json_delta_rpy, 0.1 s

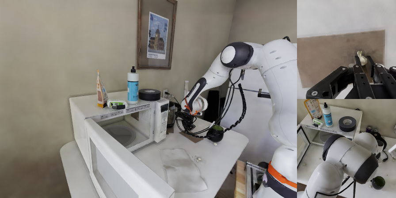R 466 -367 17, -1 0 -100, 91 -42 0, 17. Camera 193 550 544, 57 -77 -28, -79 -61 4

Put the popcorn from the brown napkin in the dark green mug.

{"arm": {"position": {"x": -10.2, "y": -2.3, "z": 20.4}, "grip": 0.19}}
